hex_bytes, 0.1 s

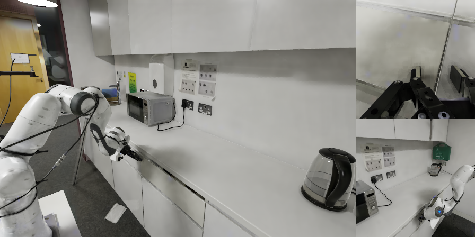R -267 677 1102, 63 74 23, -62 31 72, 46. Camera 580, 1 31 95, 100 -2 0

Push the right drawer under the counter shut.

8008008008008008007A1
